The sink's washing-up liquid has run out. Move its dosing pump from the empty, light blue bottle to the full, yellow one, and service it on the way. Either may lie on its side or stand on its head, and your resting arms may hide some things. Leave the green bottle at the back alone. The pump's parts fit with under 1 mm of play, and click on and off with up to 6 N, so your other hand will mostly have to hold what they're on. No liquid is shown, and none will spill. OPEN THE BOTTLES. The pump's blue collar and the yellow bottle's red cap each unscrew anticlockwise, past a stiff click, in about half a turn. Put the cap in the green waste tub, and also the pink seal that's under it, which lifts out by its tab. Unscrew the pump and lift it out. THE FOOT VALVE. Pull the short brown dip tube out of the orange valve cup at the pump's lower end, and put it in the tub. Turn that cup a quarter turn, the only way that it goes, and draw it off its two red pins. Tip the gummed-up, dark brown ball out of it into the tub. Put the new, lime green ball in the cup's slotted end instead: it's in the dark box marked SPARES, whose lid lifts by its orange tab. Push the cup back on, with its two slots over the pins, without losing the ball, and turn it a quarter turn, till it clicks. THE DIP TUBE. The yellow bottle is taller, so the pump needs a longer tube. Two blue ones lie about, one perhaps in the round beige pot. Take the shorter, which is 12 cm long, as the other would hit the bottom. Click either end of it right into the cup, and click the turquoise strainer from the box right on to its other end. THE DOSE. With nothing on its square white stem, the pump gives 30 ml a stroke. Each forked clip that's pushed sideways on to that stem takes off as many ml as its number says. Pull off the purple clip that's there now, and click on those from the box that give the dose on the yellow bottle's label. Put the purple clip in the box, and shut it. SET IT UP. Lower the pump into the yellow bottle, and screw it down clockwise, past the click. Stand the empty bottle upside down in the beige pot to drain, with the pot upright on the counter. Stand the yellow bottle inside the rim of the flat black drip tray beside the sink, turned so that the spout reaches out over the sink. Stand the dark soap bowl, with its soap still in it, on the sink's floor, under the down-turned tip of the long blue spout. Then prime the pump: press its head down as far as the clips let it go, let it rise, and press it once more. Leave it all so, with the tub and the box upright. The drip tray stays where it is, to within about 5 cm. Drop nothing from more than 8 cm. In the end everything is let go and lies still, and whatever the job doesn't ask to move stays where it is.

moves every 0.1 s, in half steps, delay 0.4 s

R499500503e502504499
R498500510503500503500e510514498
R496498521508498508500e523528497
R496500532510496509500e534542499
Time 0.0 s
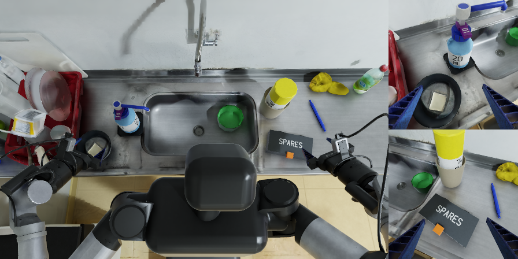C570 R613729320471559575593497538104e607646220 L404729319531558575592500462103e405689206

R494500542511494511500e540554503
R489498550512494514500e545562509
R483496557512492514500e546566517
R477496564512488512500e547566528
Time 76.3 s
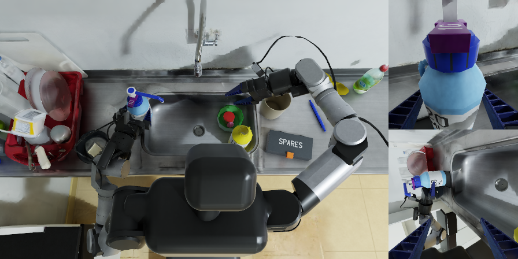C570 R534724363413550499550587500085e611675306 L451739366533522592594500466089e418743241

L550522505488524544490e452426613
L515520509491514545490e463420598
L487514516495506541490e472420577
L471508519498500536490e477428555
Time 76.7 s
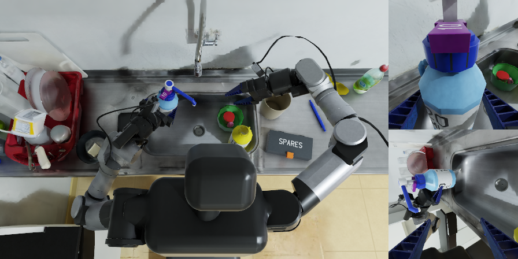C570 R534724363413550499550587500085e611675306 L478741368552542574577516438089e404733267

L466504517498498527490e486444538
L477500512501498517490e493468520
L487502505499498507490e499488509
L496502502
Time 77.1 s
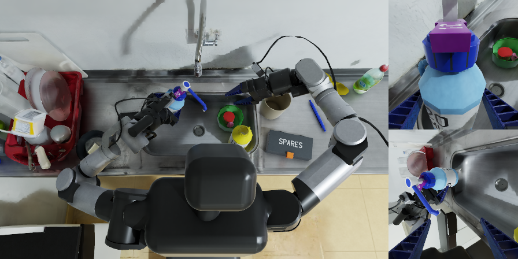C570 R534724363413550499550587500085e611675306 L476743370543557570568531434089e398721281

L495500504
L495500504
L496500502
L496500502
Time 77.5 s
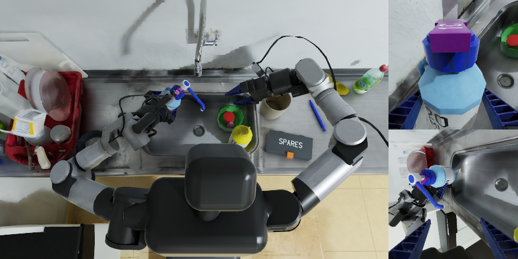C570 R534724363413550499550587500085e611675306 L474743371539560570566536434089e397715285

hold
L503500501e501502502
L519500499500504500490e505498511
L543500493497510499490e510492524
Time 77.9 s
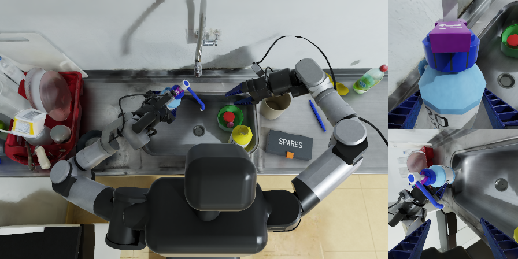C570 R534724363413550499550587500085e611675306 L473743372538560570566536434089e397715286

L561500490495514498490e513484536
L572498485496518500490e519478546
L578498480494520502490e523472551
L583500476493522503490e528462557
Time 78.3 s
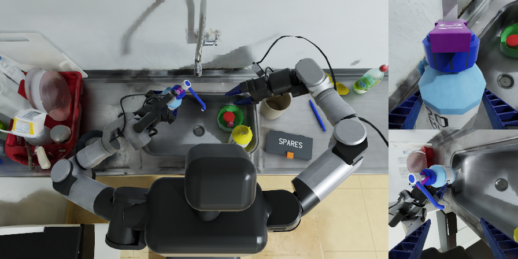C570 R534724363413550499550587500085e611675306 L479743371541561568563535431089e399713289

L580504473492522508490e532454560
L571506472494520511490e536446559
L562508472495520515490e537438556
L548510475494518518490e538432549
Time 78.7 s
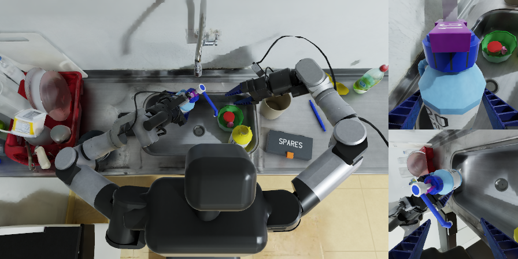C570 R534724363413550499550587500085e611675306 L493743367549564560553532422089e403708298

L531512481495514519490e539428542
L515510489499510522490e538426534
L502510495499506524490e538426528
L493506503500502522490e536426519
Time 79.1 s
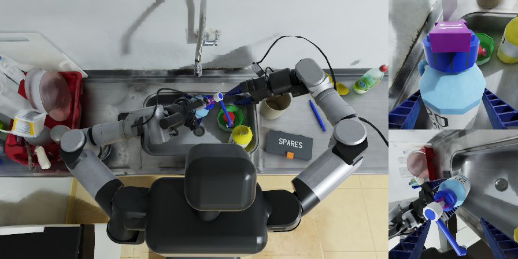C570 R534724363413550499550587500085e611675306 L506745361550572549538532414089e410696309

L482502510502500521490e531430511
L476496515504498520490e528436505
L475494517505496517490e524444501
L475492519504494514490e519456499
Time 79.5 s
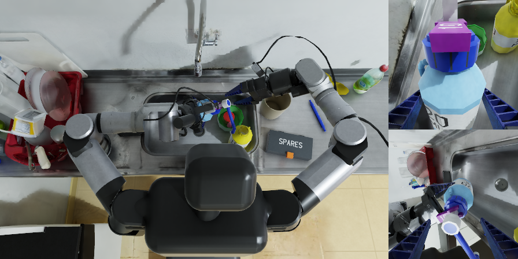C570 R534724363413550499550587500085e611675306 L507747359540579545529536411089e417681315

L480494515502496510490e514468498
L487496510502496506490e507480497
L494498502e504492498
L498500501
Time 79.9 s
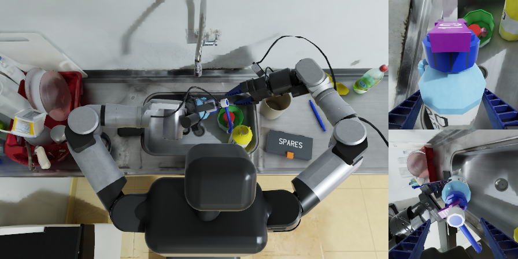C570 R534724363413550499550587500085e611675306 L503747362529583548526542413089e422670316

hold
hold
hold
R473514503e491508510
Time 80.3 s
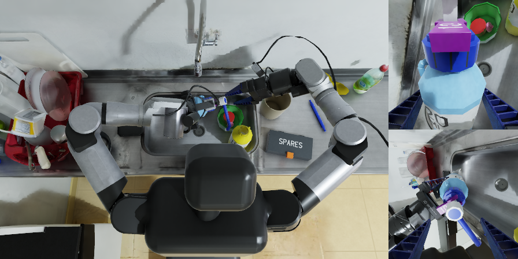C570 R534724363413550499550587500085e610675307 L501746363527583549526543414089e424667316

R415548505e471522529
R370572496498498501500e453534543
R392562487e459530537
R453530491e481514517
R491508499
hold
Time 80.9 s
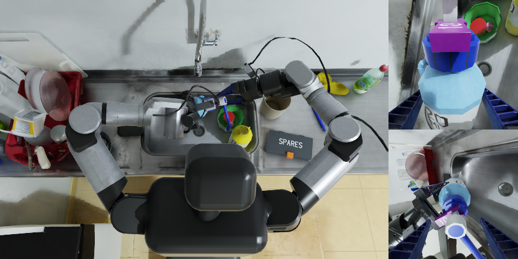C570 R519732364413550500550587500085e607677310 L501746363527583549526543414089e424667316

hold
hold
R500502500500500500460
R500500500501500502460
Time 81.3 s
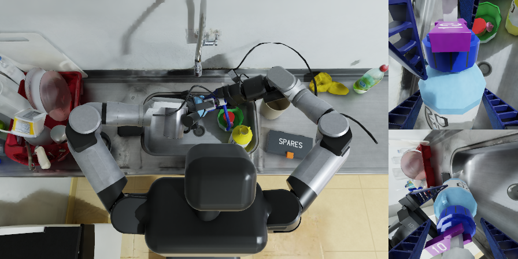C570 R513736363413550499550587500085e604680313 L501746363527583549526543414089e424667316

R500500500501500502460
R500500500498500501460
R500500500500500500460
R500500500500500500460
hold
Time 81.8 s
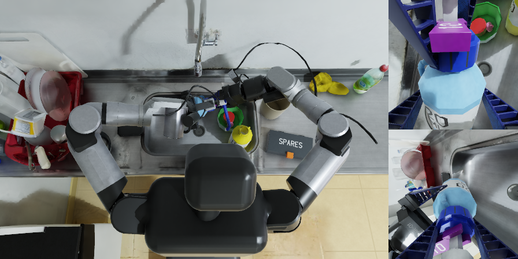C570 R513736363413550499550587500056e604680313 L501746363527583549526543414089e424667316

hold
hold
hold
L500500500500500500515
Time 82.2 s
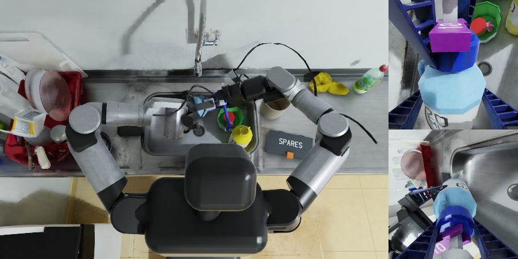C570 R513736363413550499550587500056e603680313 L501746363526583549526543414089e424667316

L500500500500500500515
L500500500500500500513
hold
hold
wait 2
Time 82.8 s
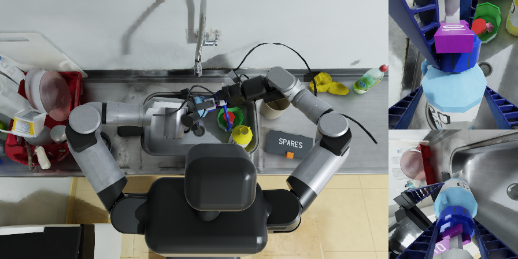C570 R513736362413550499550587500056e603680313 L501746363527583550526543414102e423667315

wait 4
L491506499502506490500
L482510499507510480500
L479514496505510481500
L484514492502510484500
L483512496505508485500
L483512496505508485500
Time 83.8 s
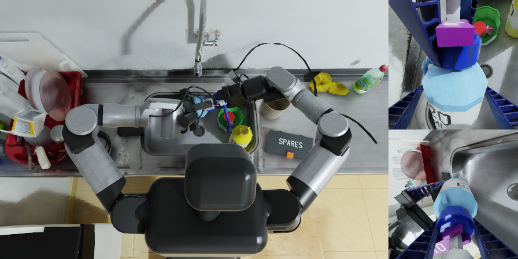C570 R513736363413550499550587500056e603680313 L500746364535579551526544414102e418669313

L487512495501506487500
L488508498502506488500
L490506498504506490500
L488508498504504490500
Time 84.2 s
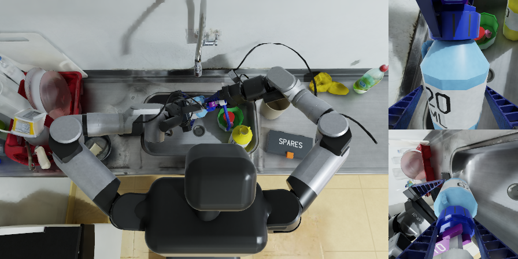C570 R513736363413550499550587500056e603680313 L496748363547572551526544414102e408673307

L492508497502504490500
L493504499501504491500
L492502501501504493500
L492504501502504495500
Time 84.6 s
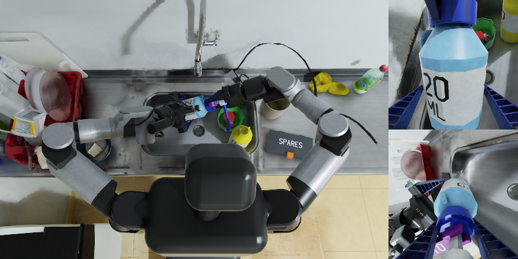C570 R513736363413550499550587500056e603680313 L494750363555567550526544414102e403675302

L494504500502504495500
L494504500502502495500
L492504501502502495500
L494502500502502495500
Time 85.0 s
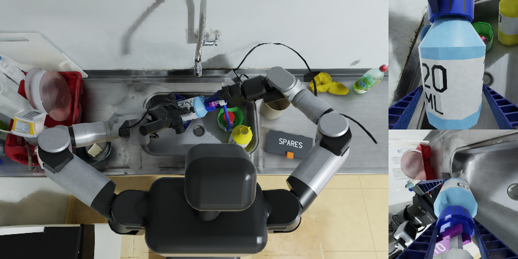C570 R513736363413550499550587500056e603680313 L493751363560563549526543413102e400677299

L493504503502502495500
L496502500502502495500
L494502500502502495500
L496502500502504495500
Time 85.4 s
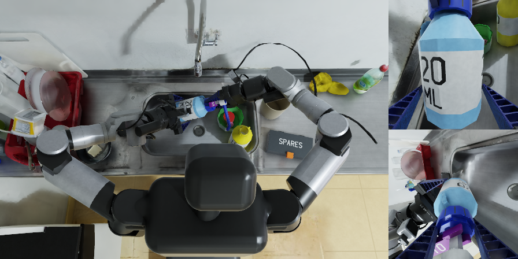C570 R513736363413550499550587500056e603680313 L492751363564560549526543414102e398678297

L493502503502504495500
L492504501502502495500
L492504501500502496500
hold
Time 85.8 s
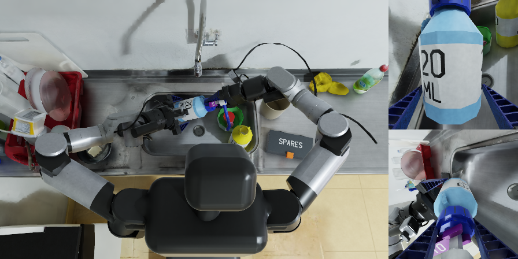C570 R513736363413550499550587500056e603680313 L491752363568556548526543413102e396680295

L500498504
hold
hold
hold
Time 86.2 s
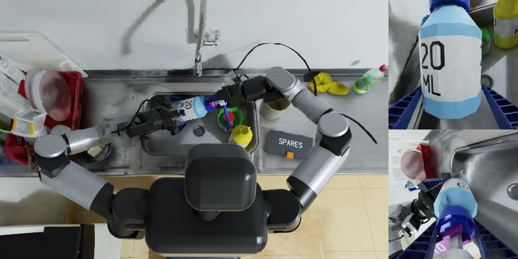C570 R513736363413550499550587500056e603680313 L490753363570554547526542413102e396680294

hold
L500500500502500499460
L500500500502500499460
L499502498498500501460
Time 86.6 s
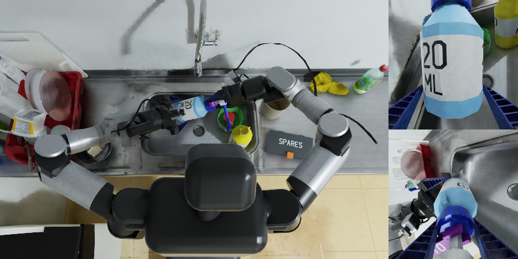C570 R513736363413550499550587500056e603680313 L490753363570554547526542413102e396680294

L499500498500500500460
L498500501503500501460
hold
hold
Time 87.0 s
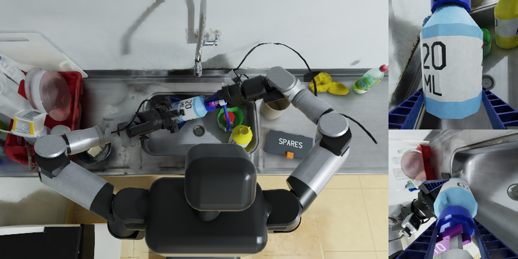C570 R513736363413550499550587500056e603680313 L490752363570554547526542413088e396681294

hold
hold
R500500500526484500490
R500498500550470501490
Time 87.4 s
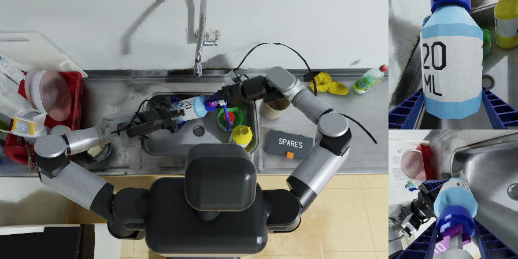C570 R513736363413550499550587500056e604680313 L490752363570554547526543414088e396681294

R500496500555468503490
R500496500557468502490
R503498501557470502490
R502498499556468500490
R502498499556468500490
R502498499557468502490
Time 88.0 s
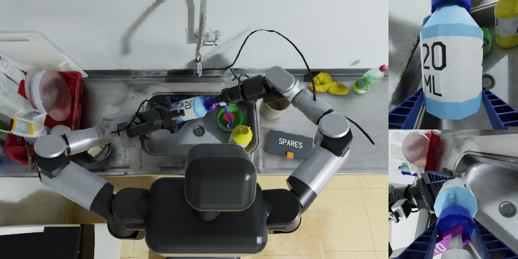C570 R513736362413550498543578546056e604681313 L490752363569554548525544414088e395681294

R503498501557470502490
R502498499557470502490
R502498499557468502490
R502498499555468501490
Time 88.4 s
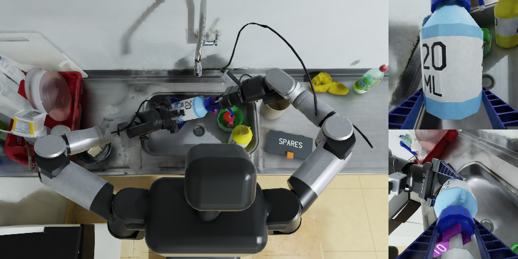C570 R513736362413550498526549583056e606682311 L490752363570554548525543414088e395681294

R502498499555468501490
R502498499557468502490
R502498499557468502490
R502500499557468502490
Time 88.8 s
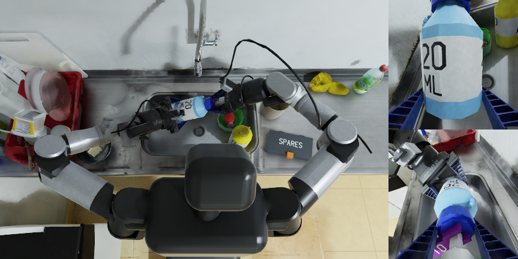C570 R513735362413550498503509600056e609684309 L490752363570554548525543414088e395681294

R502500499557468502490
R502500499557470502490
R504500498557470502490
R504500498555468501490
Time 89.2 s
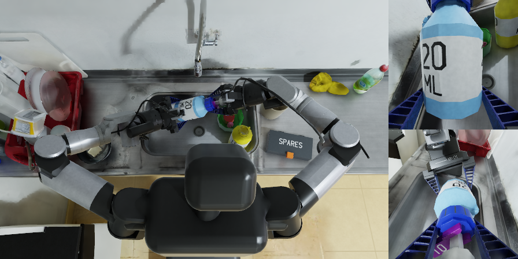C570 R513735362413550498478466591056e611687307 L490752363570554548526543414088e395681294

R502500499555468501490
R502502499557468502490
R502502499557468502490
R502504499555468501490
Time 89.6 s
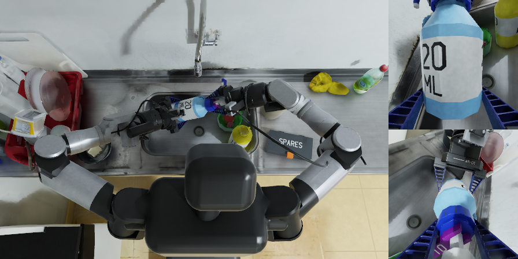C570 R514735361413550498459431560056e613691305 L490753363569554548526543414088e395681294

R502504499555468501490
R503502501557468502490
R501502502531484502490
hold
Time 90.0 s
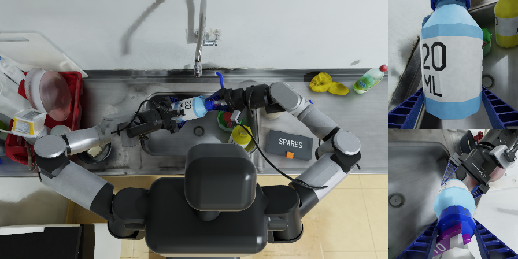C570 R514735361413550498450414514056e613695304 L490753363569554548526543414088e395681294

hold
hold
hold
R509496501 L491506499
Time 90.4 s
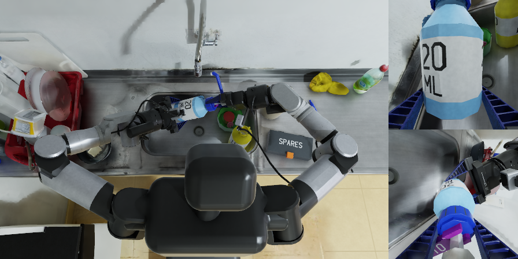C570 R514735361413550498451414486056e613698303 L490753363569554548526543414088e395681294

R518490501 L480512500
R524488501 L472518501
R524488501 L470518502
R524488501 L471516499
R525488503 L470516502
R524490501 L472516501
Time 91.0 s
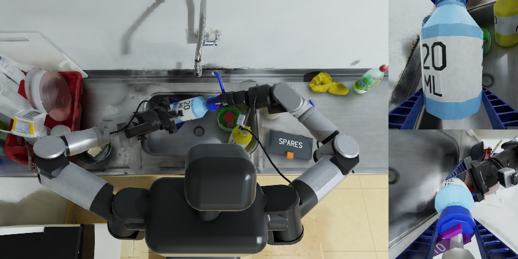C570 R517734361413549498451414486056e614697302 L487754363570553547525544414088e395681293

R520492502 L477514501
R520492500 L478512500
R519492499 L479512502
R517494499 L479512502
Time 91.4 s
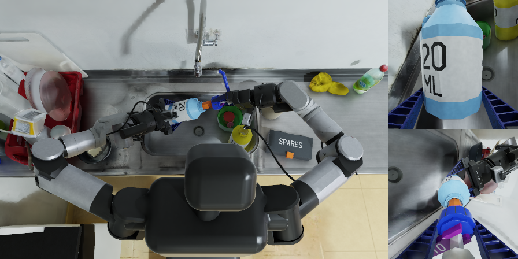C570 R521731361413549499451414486056e616696301 L482757363570554547525543414088e394680291

R515494500 L481510501
R515494500 L483510501
R513494501 L484508502
R513496499 L486508502
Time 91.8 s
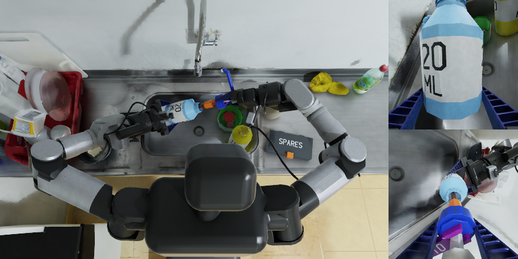C570 R524729361413549499451414486056e617694300 L478759362570554547525543414088e393680290

R511496500 L486506504
R511498500 L487506501
R511498500 L487506501
R509498501 L490506502
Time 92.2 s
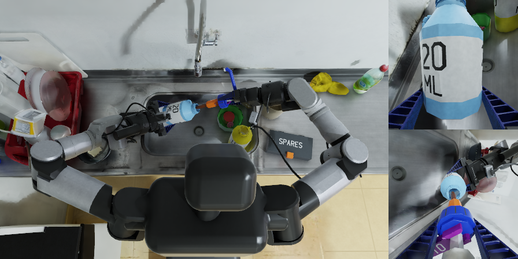C570 R526728362413549499451414486056e618694299 L476761362570554547525543414088e393681289

R508498499 L490504502
R508498499 L492504501
R508498499 L492504501
R506498500 L492504501
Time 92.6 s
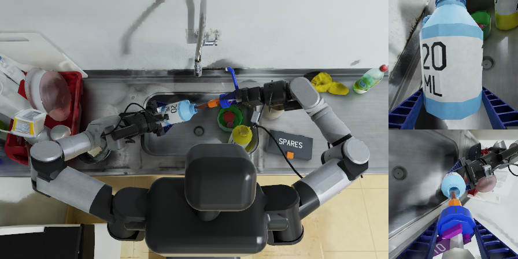C570 R528727362413549499451414486056e618693299 L474762362570554547525543414088e392681289

R506498500 L492504501
R506498500 L492504501
R506498500 L492504501
R506498500 L492504501
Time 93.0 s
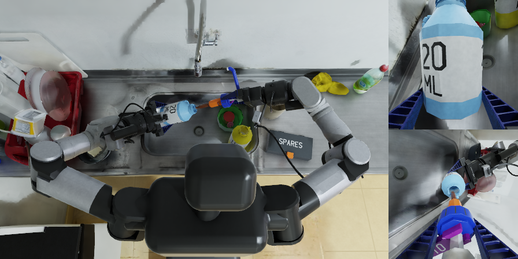C570 R529727362413549499451414486056e618693298 L473762362570554547525543414088e392681289

R506498500 L492504501
R506498500 L492504501
R506498500 L492504501
R506500500 L492504501
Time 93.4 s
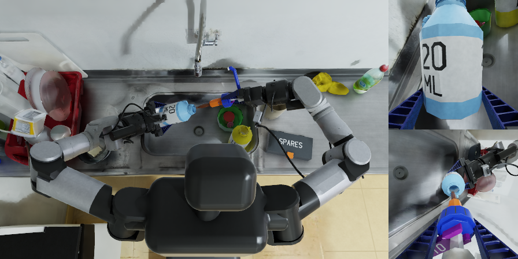C570 R530726362413549499451414486056e619693298 L472763362570554547525543414088e392681288

R506500500 L492504501
R506500500 L494502500
R506500500 L496502502
hold
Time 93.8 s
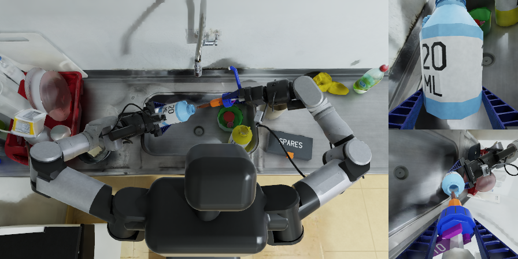C570 R530726362413549499451414486056e619692298 L471763362570554547525543414088e392681288

hold
hold
hold
hold
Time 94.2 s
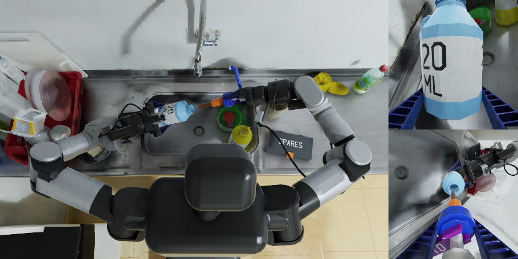C570 R531726362413549499451414486056e619692298 L470764363570554548526543414088e392681288

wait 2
R499500498e500500500
R500500496494502500490e501502497
R502498490488506503490e505504491
R505498487484508504490e509508485
R508496482479512507490e511510480
R510496476474514506490e513512475
R511496474473514507490e514514472
R514496470468516507490e515512470
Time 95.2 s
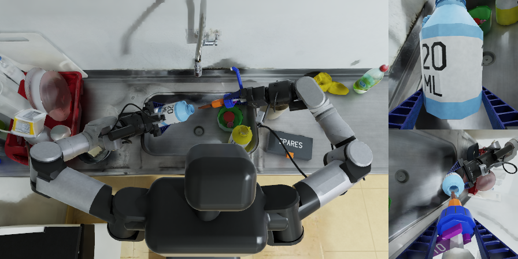C570 R532726360412548498452412495056e620693296 L470764363570554548526543414088e392681288

R515494468464518507490e518510464
R516494465462518507490e518510460
R517494463462520507490e519508457
R521494461459520506490e519506453
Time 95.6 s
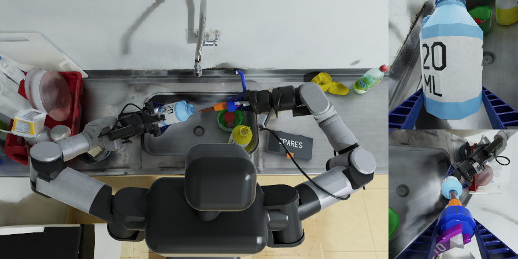C570 R534725355410543499458411519056e623696290 L470764363570554548526543414088e392681288

R520494459457520505490e517502454
R518496456456522503490e517498452
R515496453455520501490e514496451
R515498453456520499490e514492455
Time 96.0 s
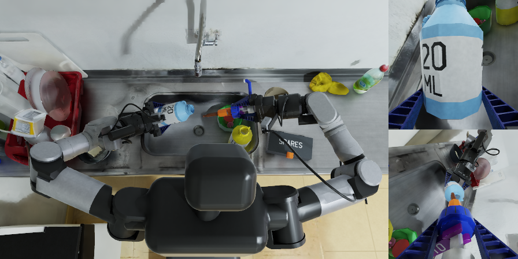C570 R538724348408538500467420551056e627697282 L470764363570554548526543414088e392681288

R513500453456520499490e511488454
R510502452458518498490e510486457
R508502451457518496490e509484459
R507502449457518496490e508480462
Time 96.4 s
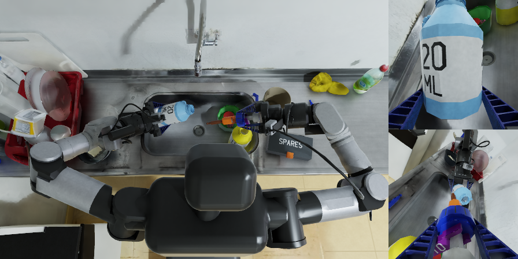C570 R542723338407537502479443579056e630696272 L470764363570554548526543414088e392681288

R505504450461516495490e505480465
R502506454462514492490e505480470
R500506454465514493490e503480475
R499506457467512494490e503480475
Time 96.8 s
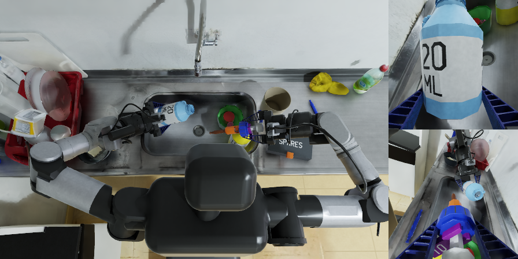C570 R544723328408540503491472596056e632693264 L470764363570554548526543414088e392681288

R499506461469512493490e500480480
R499508466473510492490e500482485
R498506468478508494490e501486487
R498506475483506496490e500488489
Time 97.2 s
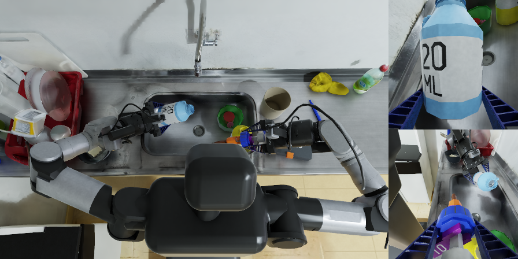C570 R545724319411545501501499600056e632689258 L470764363570554548526543414088e392681288

R499504481488504496490e500492494
R498502490492502497490e501496497
R498502496e500498500
hold
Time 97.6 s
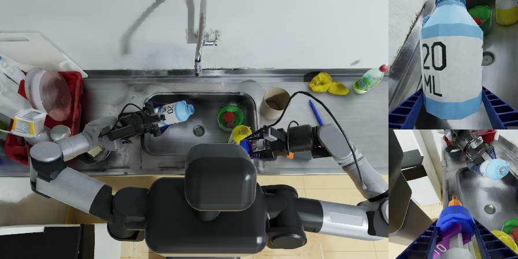C570 R544726313413549499508516598056e633686255 L470764363570554548526543414088e392681288

hold
hold
hold
L503498501e501498502
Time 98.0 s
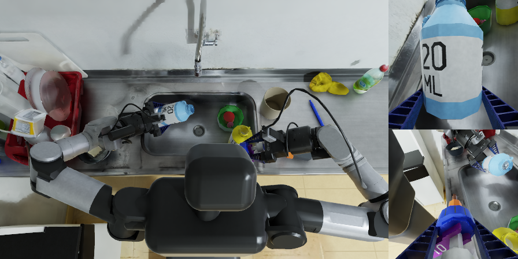C570 R544726312413550498509519598056e632685255 L470764363570554548526543414088e392681288

L510494504503504501490e503500507
L524486511509510501490e507504512
L535480520514514503490e510508518
L545472525519518503490e512508523
L555466529523522503490e516510528
L564462529526526504490e520512533
